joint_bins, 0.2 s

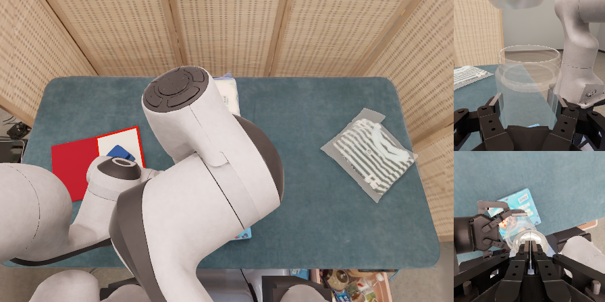R joints 16 -30 22 -139 8 100 2, 270 -23 330, -12 -15 -98, -25 -95 17, 2. L joints -87 -3 79 -160 -77 102 113, 255 -21 192, -27 -94 -22, -96 28 1, 64. Camera 157 -23 868, 36 -1 -93, 0 -100 1

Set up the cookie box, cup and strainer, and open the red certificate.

128 130 129 122 129 136 128 0 136 138 119 129 124 120 131 72
